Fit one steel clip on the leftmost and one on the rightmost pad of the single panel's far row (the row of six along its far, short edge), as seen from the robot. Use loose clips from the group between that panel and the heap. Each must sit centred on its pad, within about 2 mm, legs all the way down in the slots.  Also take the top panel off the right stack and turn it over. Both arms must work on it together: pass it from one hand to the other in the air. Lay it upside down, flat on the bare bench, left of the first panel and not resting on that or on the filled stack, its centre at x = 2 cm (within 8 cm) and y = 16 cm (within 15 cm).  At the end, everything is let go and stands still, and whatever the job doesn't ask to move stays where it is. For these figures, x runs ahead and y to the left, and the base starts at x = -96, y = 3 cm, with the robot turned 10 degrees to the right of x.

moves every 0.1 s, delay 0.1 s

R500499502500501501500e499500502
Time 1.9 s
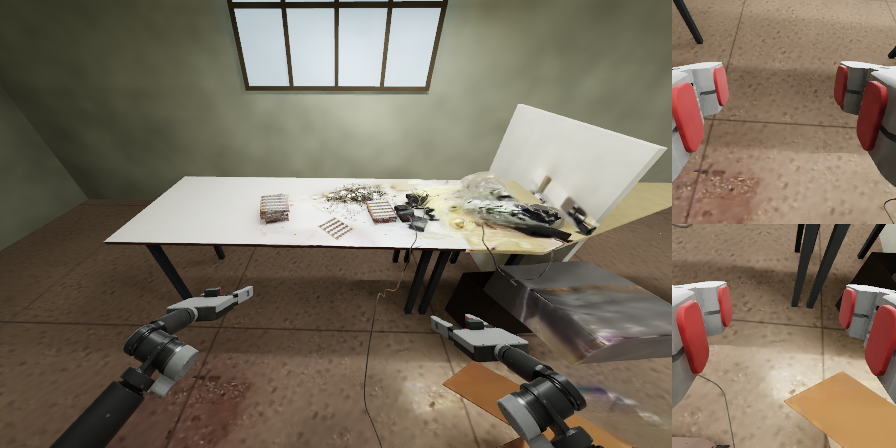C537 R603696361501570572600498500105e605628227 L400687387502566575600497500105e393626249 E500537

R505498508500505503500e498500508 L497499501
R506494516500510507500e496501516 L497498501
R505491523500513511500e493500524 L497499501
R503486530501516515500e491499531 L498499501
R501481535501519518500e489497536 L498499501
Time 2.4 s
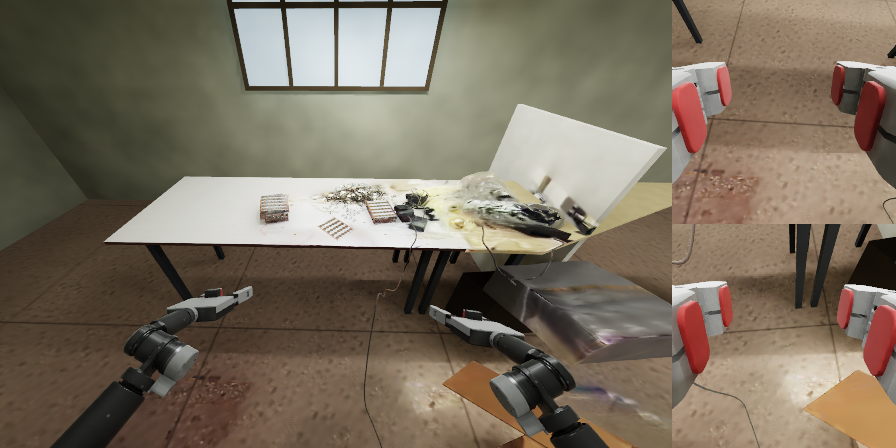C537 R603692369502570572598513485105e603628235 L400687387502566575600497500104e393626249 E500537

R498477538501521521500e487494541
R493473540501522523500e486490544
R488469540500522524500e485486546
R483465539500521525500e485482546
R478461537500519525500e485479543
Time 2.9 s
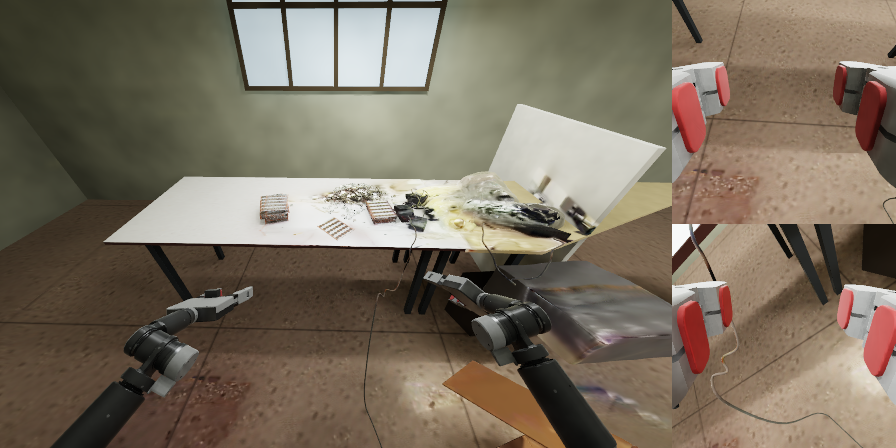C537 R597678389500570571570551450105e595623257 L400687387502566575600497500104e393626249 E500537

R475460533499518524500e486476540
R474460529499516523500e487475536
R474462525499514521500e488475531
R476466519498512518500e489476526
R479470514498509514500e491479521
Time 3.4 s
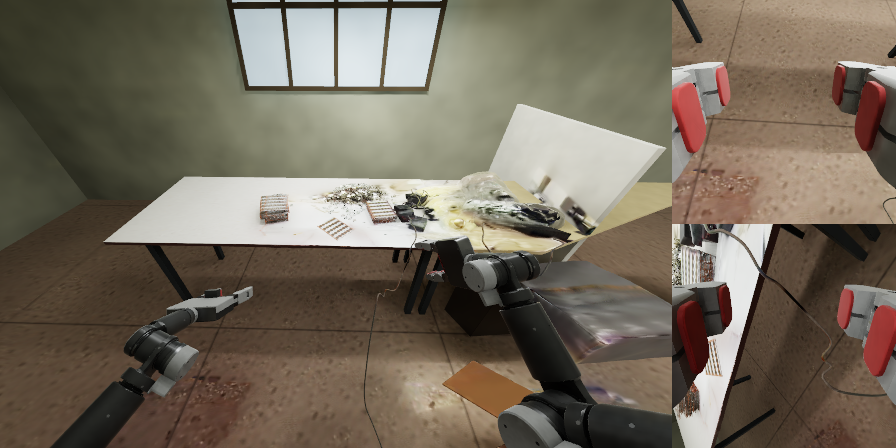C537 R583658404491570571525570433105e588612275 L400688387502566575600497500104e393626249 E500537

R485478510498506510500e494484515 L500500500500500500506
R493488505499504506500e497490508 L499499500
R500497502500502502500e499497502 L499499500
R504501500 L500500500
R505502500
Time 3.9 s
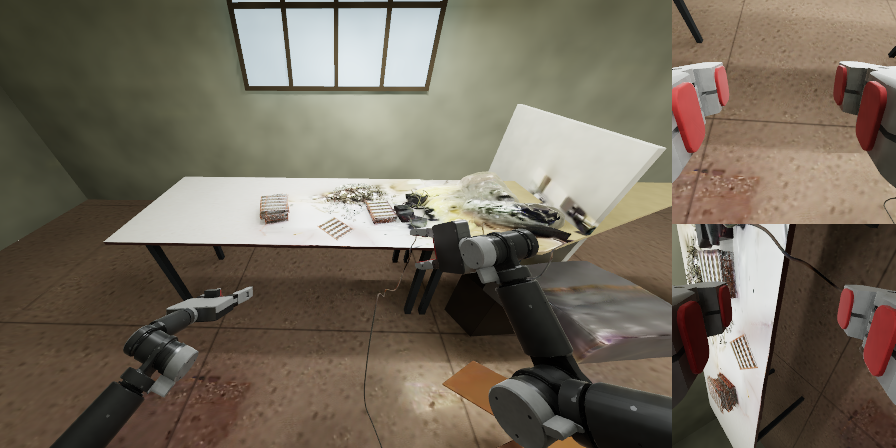C537 R576649407486570570510572431105e585606281 L400688387502566575600497500105e393626249 E500537

R504502500
R504503500
R504503500
R503501500
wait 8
L501498501e500500500
L506495503501503501500e498499501
L511489507502507503500e495499503
L516484511504510505500e492498505
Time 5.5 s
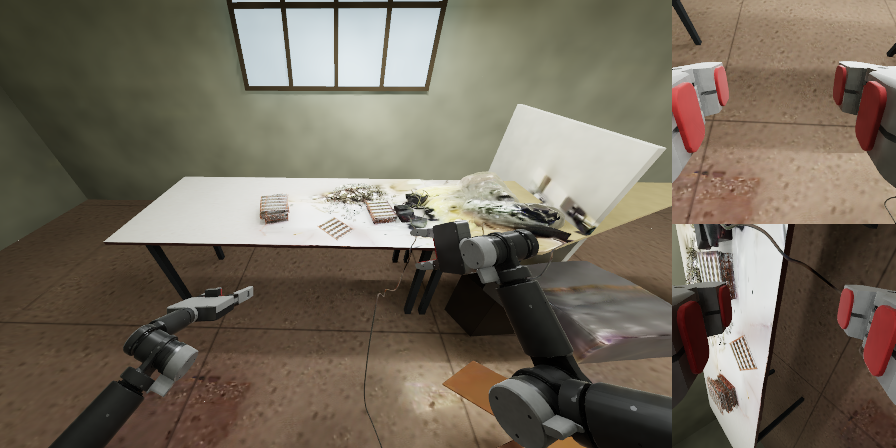C537 R576650407486570570510572431105e585606281 L401686388503565576600498497106e392626249 E500537

L522478513505513505500e490497506
L527475513506515507500e489496508
L531470514507517508500e487495509
L536468512508520509500e486494511
L539465511510521510500e485493511
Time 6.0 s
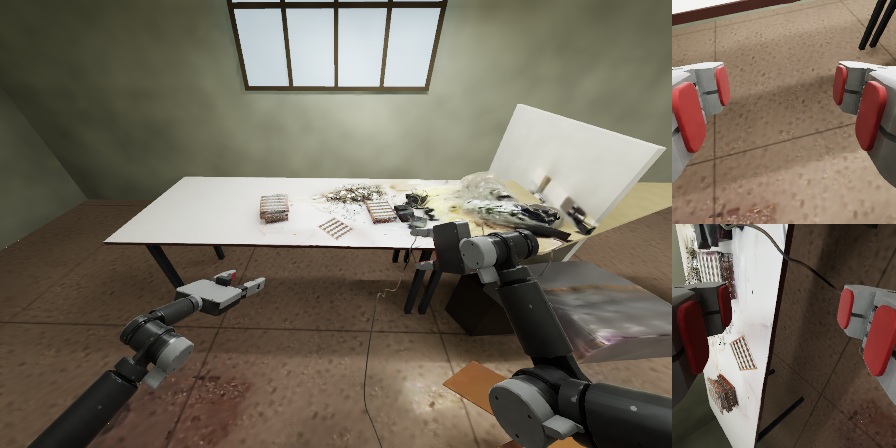C537 R576650407486570570510572431105e585606281 L415673394518558579595513470105e386624253 E500537

L541465507510521511500e484492511
L543464503511522511500e483491512
L545463500512523512500e482489512
L545465495513523512500e482488512
L545466490514523512500e482488512
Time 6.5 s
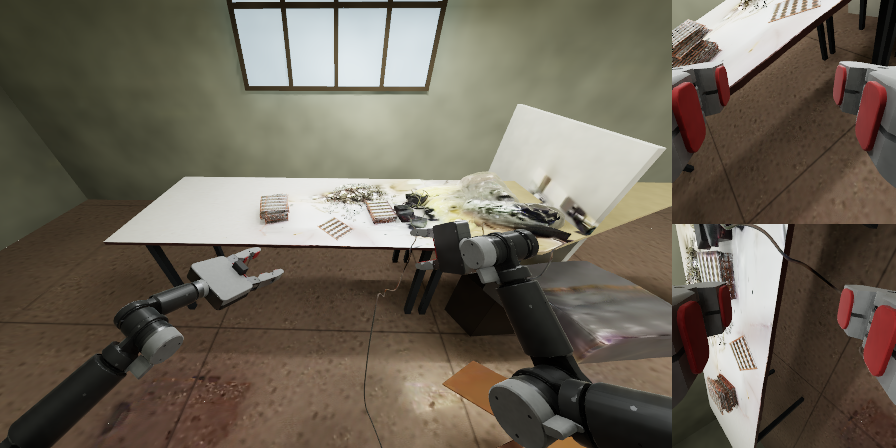C537 R576650407486570570510572431105e585606281 L438655396540547579570540440106e378620259 E500537

L543469486513522512500e483487511
L541471483513522512500e484486512
L538473480514521511500e484486510
L535477477514520510500e484486508
L532480476513518510500e485486508
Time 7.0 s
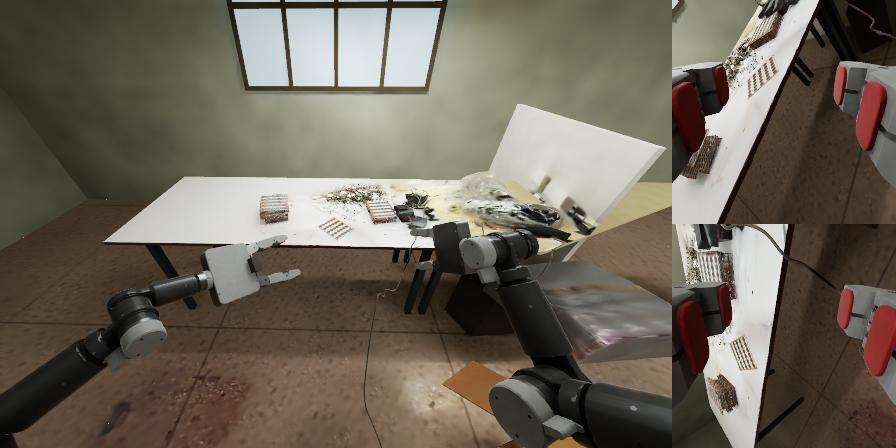C537 R576650407486570570510572431105e585606281 L461639387561539569531568434105e369613265 E500537

L528483476512516509500e486486508
L525485476512515508500e487487507
L521488477510514507500e489488506
L517490479509512506500e491489505
L514492482507509504500e492491503
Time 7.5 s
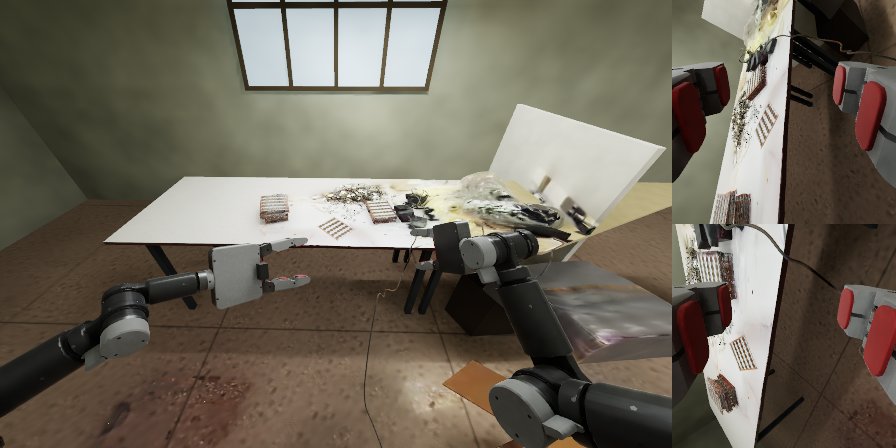C537 R576650407486570570510572431105e585606281 L474631375574535557502584446105e363607268 E500537

L510495485506508503500e494492503
L507496489504506503500e495494502
L504497495502502501500e498497501
L502498498e499499500
hold
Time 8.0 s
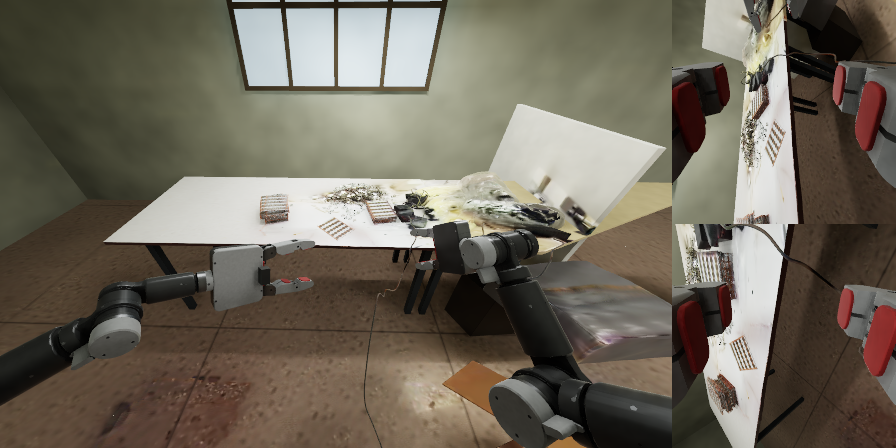C537 R576650407486570570510572431105e585606281 L479628369578534552493588454106e360603270 E500537

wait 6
B505501500
B510503500
B514504500
B518505499
B519506499
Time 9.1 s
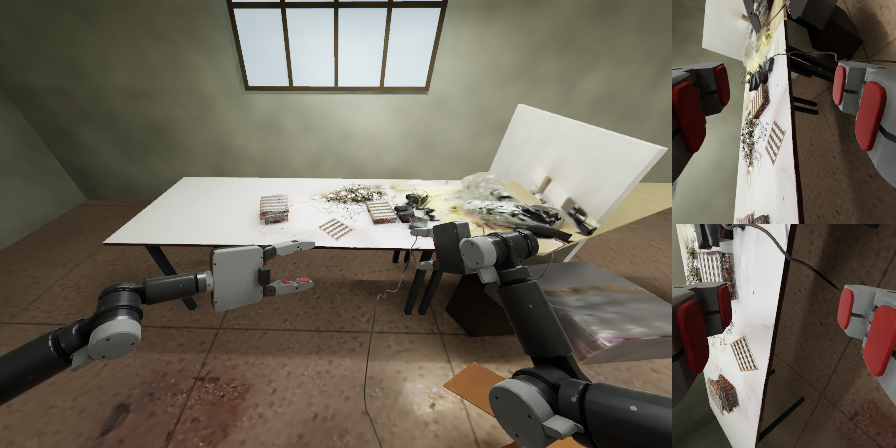C538 R581649407487570570509572431105e588605281 L483628370579534551492588454105e363603271 E500537

B519506499
B519506499
B519506500
B519506500
B519506499
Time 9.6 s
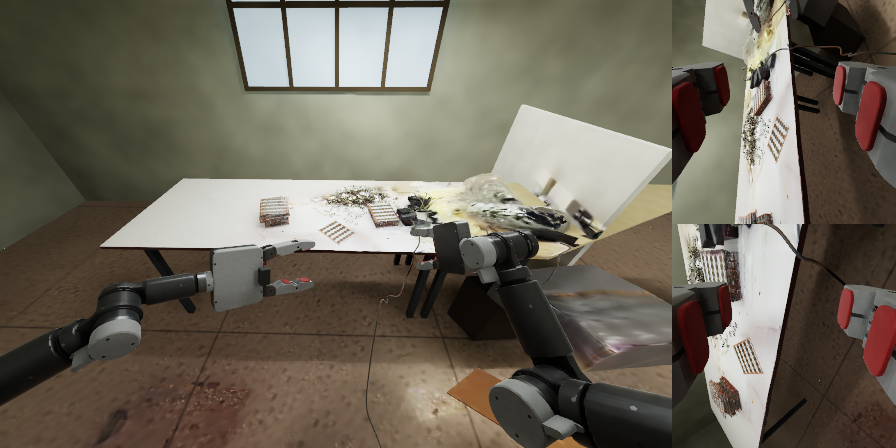C537 R575644409487570570509572431105e583601283 L477623371579534552492588454106e358598272 E500537

B519506499
B518506499
B518506499
B518506499
B519506499
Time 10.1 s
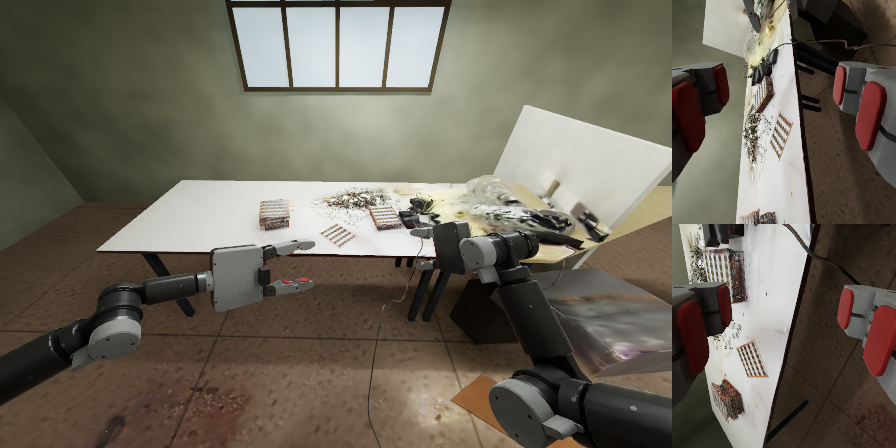C537 R576648411486570570510572431105e586604285 L479627373578534552493588453106e360602273 E500537

B519506499
B519506499
B519506499
B519506499
B519506499
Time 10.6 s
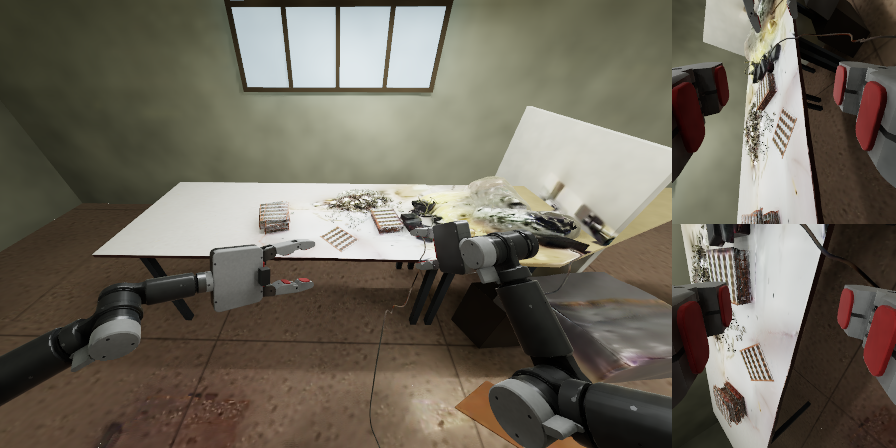C538 R580651406485570570511572431105e591607280 L483629366577534553493588453105e366605265 E500537

B519506499
B519506499
B519506499
B519506499
B518506499
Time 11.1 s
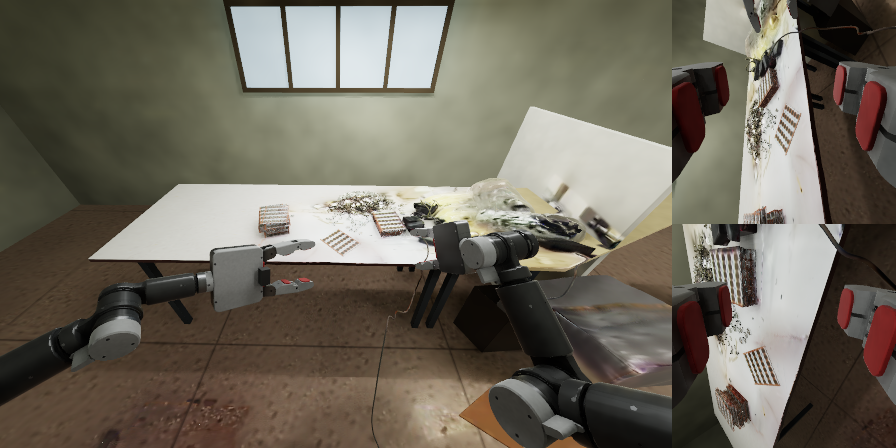C537 R576649410486570570510572431105e586605284 L478628370578534553493588453105e360603269 E500537

B518506499
B518506499
B519506499
B519506499
B519506499
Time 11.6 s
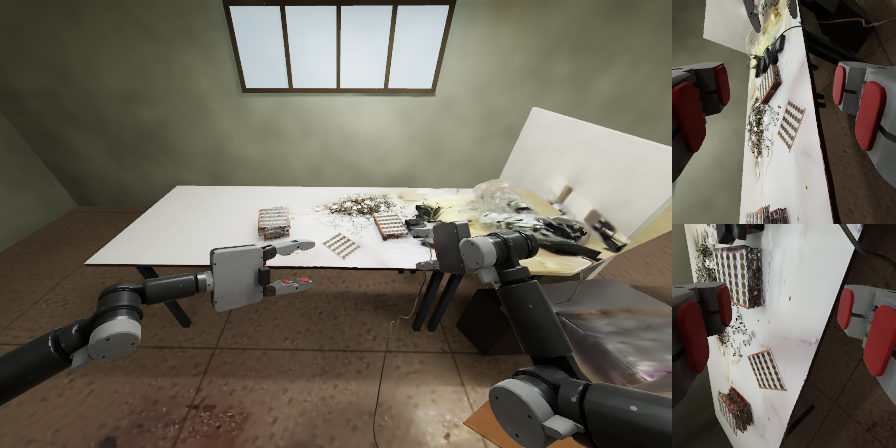C537 R579650407486570570510572431105e588606282 L482628369578534552493588453105e363603270 E500537

B519506499
B519506499
B519506499
B519506499
B519506499
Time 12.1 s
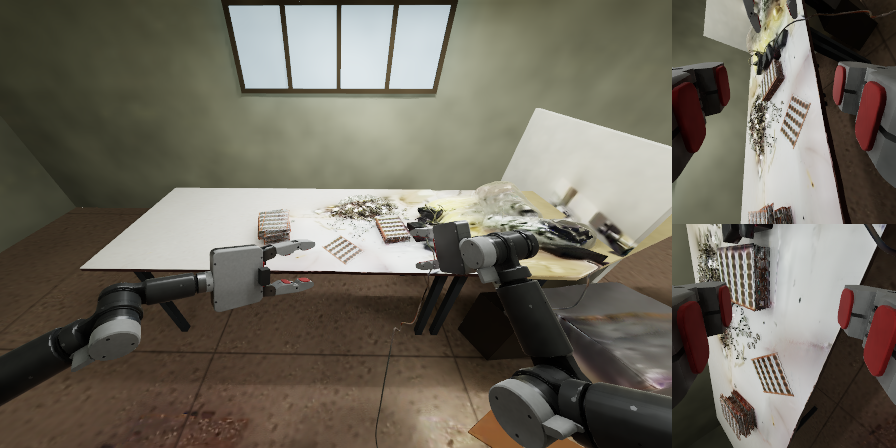C537 R580655407486570570510572431105e589611281 L482633368578534553493588453105e364609268 E500537

B519506499
B519506499
B519506499
B518506499
B518506499
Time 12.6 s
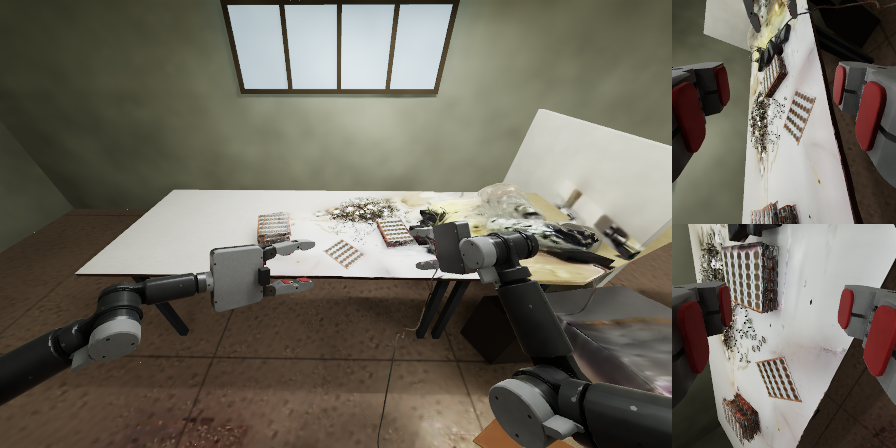C538 R576648408486570570510572431105e586605282 L479627369578534553493588453106e361602268 E500537

B518506499
B519506499
B519506499
B519506499
B519506499
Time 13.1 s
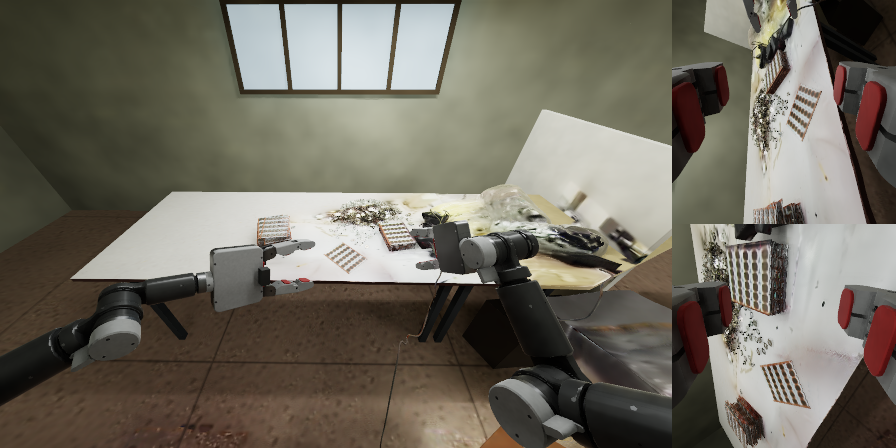C537 R573648409486570570510572431105e583604283 L475627370578534553493588453105e357602269 E500537

B519506499
B519506499
B519506499
B519506499
B519506499
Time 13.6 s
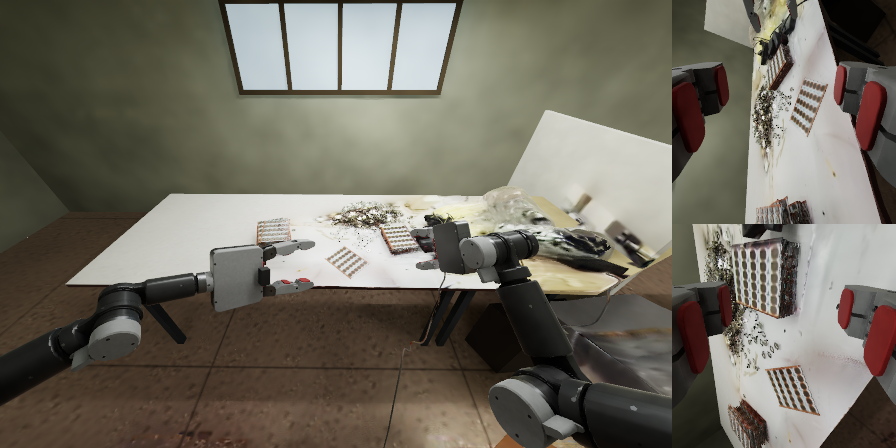C537 R577647409486570570510572431105e586603283 L479626371578534552493588453105e360601271 E500537

B518506499
B518506499
B518506499
B519506499
B519506499
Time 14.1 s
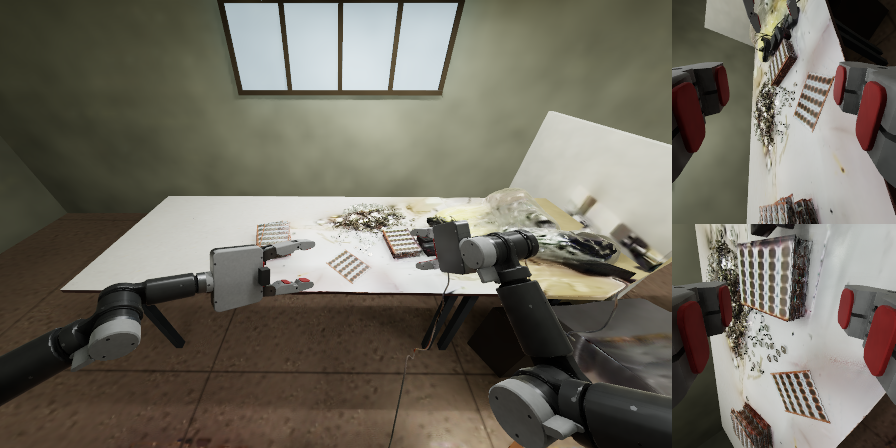C538 R578649409487570570509572431105e587605283 L481627371578534552493588454106e362603272 E500537

B519506499
B519506499
B519506499
B519506499
B519506499
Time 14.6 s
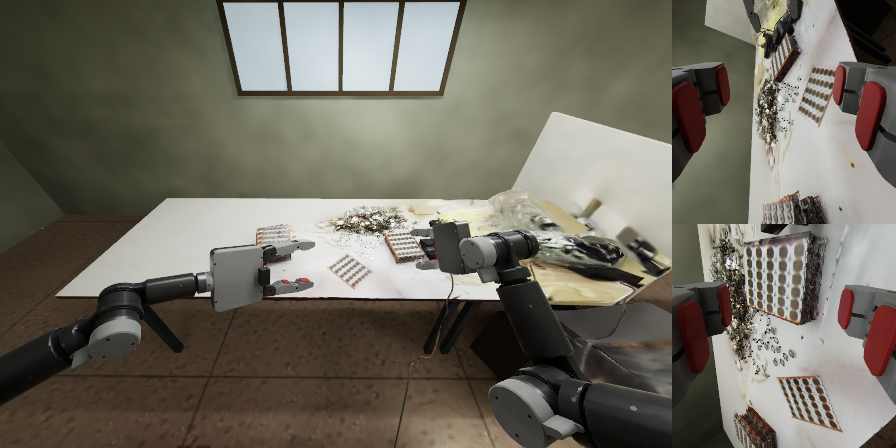C538 R577651409486570570510572431105e587608283 L480630370578534553493588453105e361605269 E500537

B519506499
B518506499
B518506499
B518506499
B519506499
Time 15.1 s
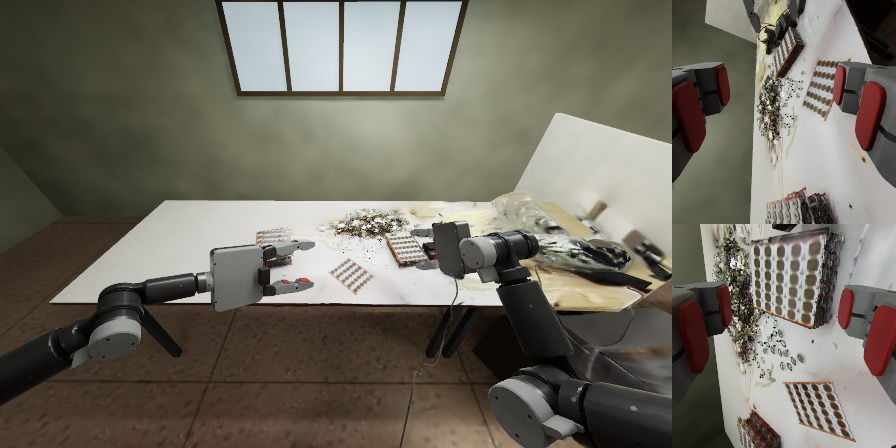C537 R578653405486570570510572431105e587609279 L480632367578534553493588453105e362607266 E500537

B519506499
B519506499
B519506499
B519506499
B519506499
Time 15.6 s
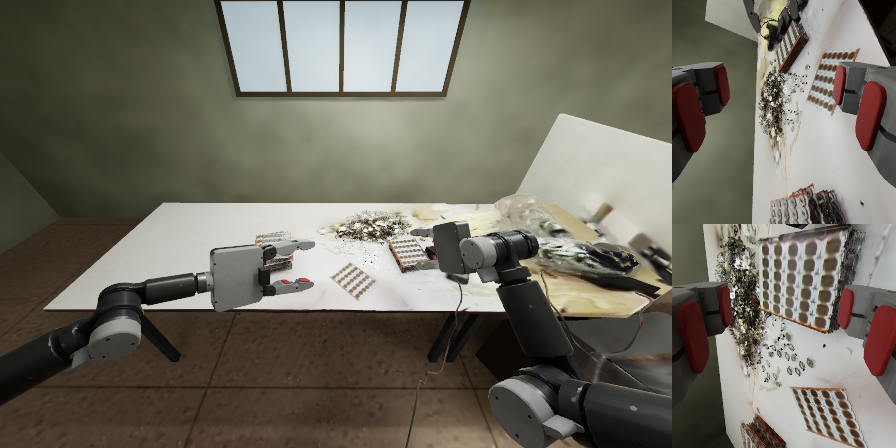C537 R574650405487570570509572431105e583606279 L476628367578534552493588454106e357603268 E500537

B519506499
B519506499
B518506499
B518506499
B518506499
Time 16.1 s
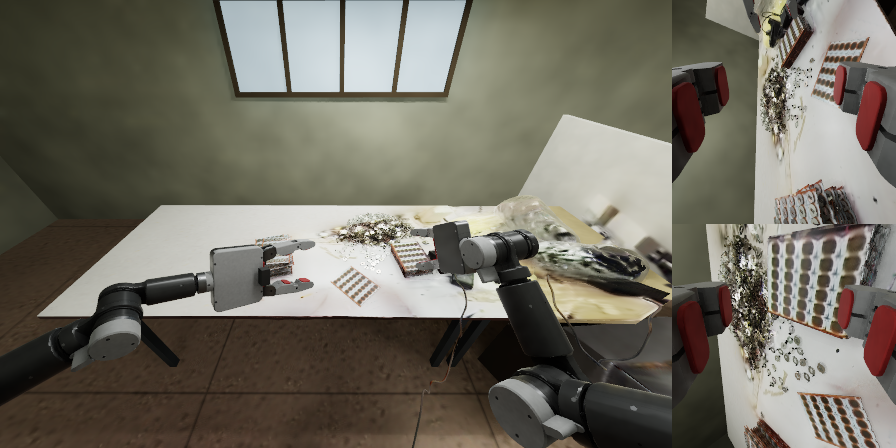C538 R579651406486570570510572431105e589608280 L481630367578534553493588453105e363605266 E500537

B519506499
B519506499
B519506499
B519506499
B519506499
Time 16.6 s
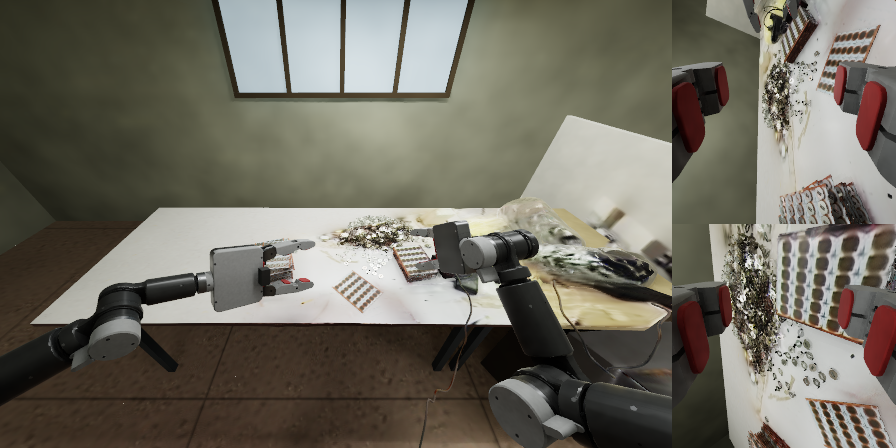C537 R579650408486570570510572431105e589606282 L482628369578534553493588453105e364603268 E500537

B519506499
B514505499
B509503500
hold
hold
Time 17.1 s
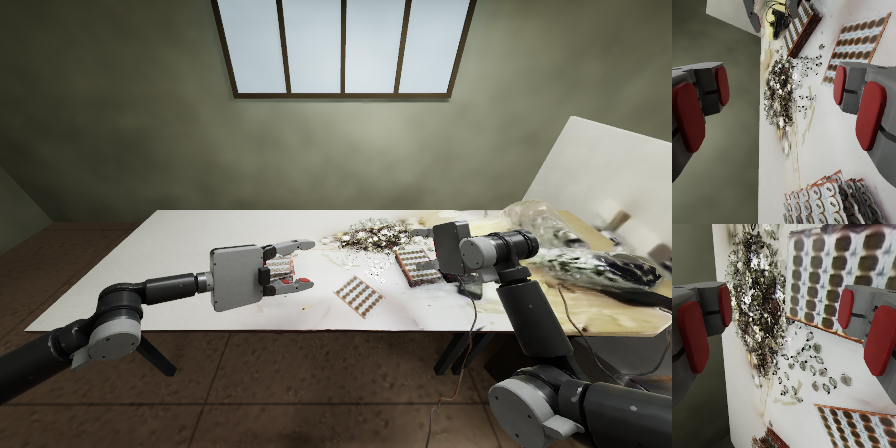C537 R581648409486570570510572431105e591604283 L483627370578534553493588453105e366602268 E500537

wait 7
R501501503
R501503506
R502504506
R502503506
R502502505
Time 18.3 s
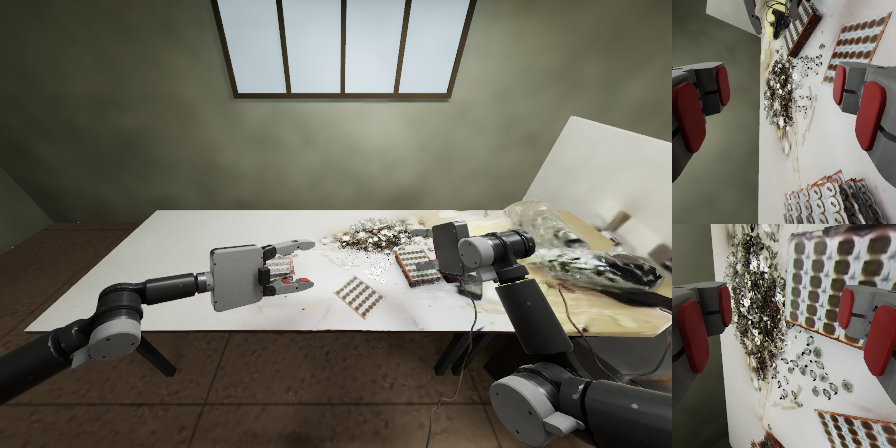C537 R581650411486570570511571431105e592604284 L483627369578534553493588453106e366602268 E500537

R502502504e509498504
R501502504e509498504
R502502504
R501502503
R501501503499501500500
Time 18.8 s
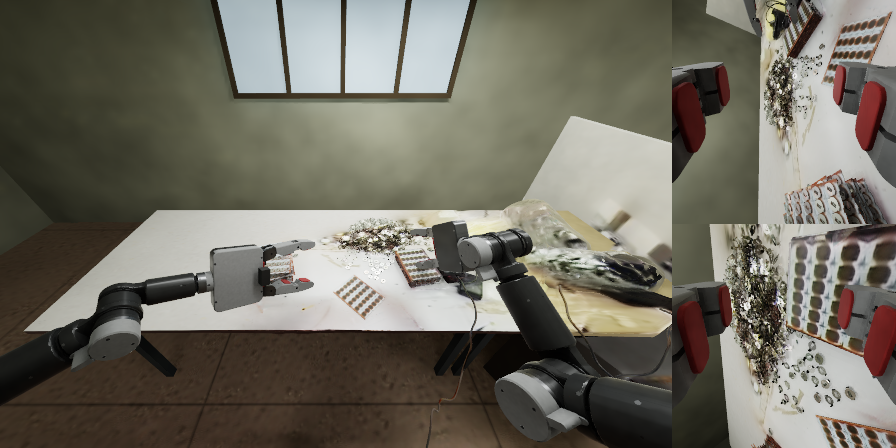C537 R582651413486570570511571431105e595603285 L483627369578534553493588453106e366602268 E500537

R501501503
R501500503
R500501502
R500501502
R501501502
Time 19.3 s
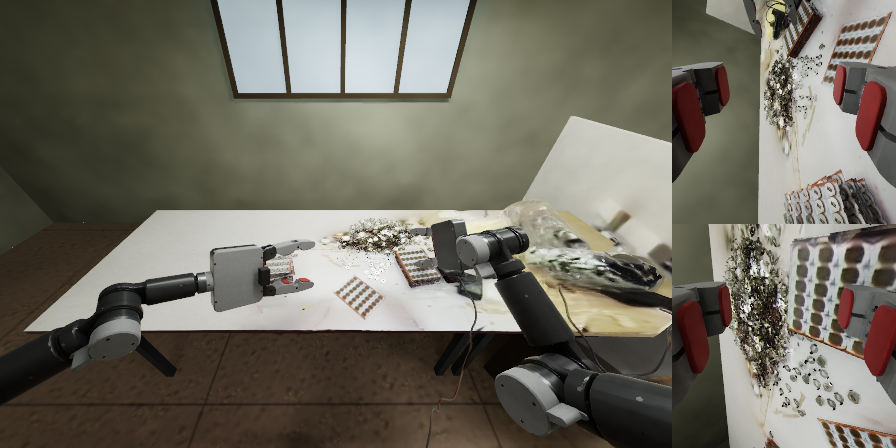C537 R582652414487571569510571430106e595602286 L483627369578534553493588453106e366602268 E500537

R501501502
R500501501
R500502500
R500503500
R500503500
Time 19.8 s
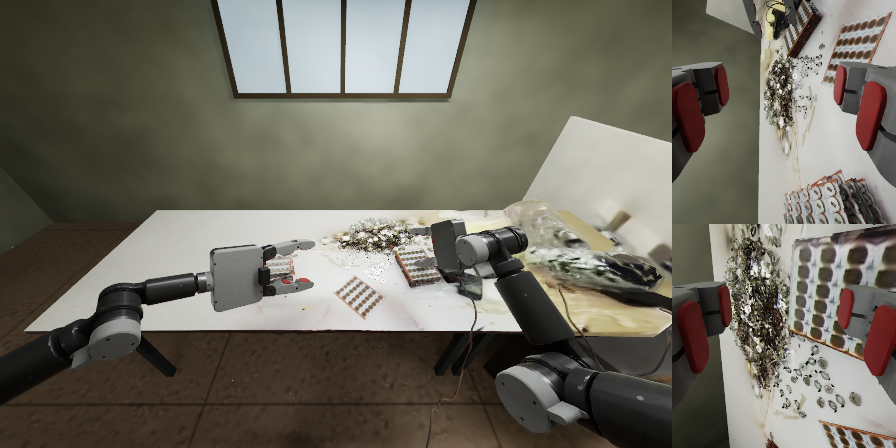C537 R583652415487570570510571430106e595601286 L483627369578534553493588453105e366602268 E500537

R500502500
R500502500
hold
hold
hold
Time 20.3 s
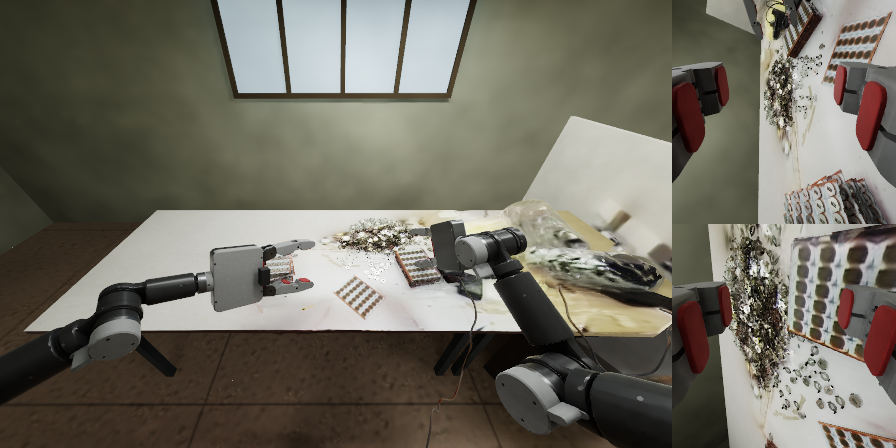C537 R582653415486570570510571430106e595602286 L483627369578534553493588453105e366602268 E500537

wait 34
R500502500
R500503500
R501502498
R501500496
R501500491
R502500487
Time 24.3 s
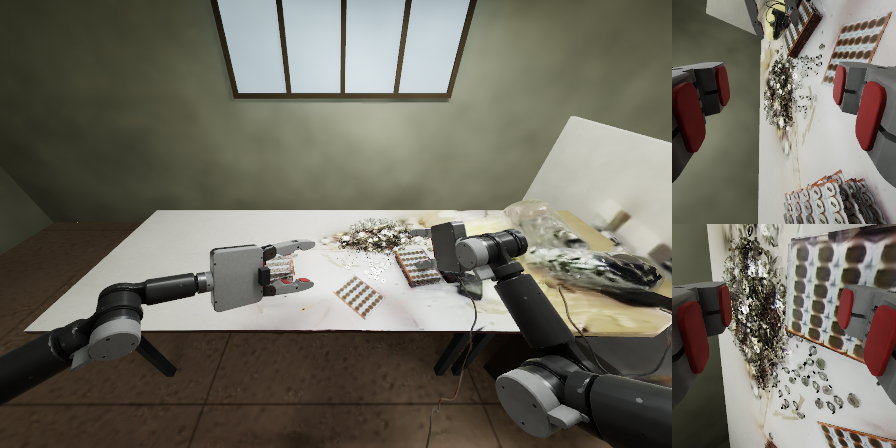C537 R583654414487570570510571430105e595603285 L483627369578534553493588453105e366602268 E500537

R502501486
R502501486
R502501488
R502501487
R502501486
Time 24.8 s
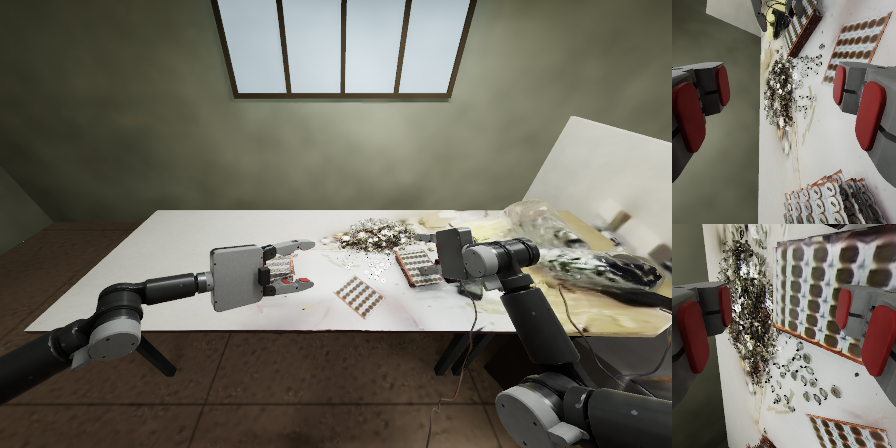C537 R585654407487570570510571430104e595608281 L483627369578534553493588453105e366602268 E500537

R502501487
R502500489e505507492
R502500490e506507493
R502501491
R501495493
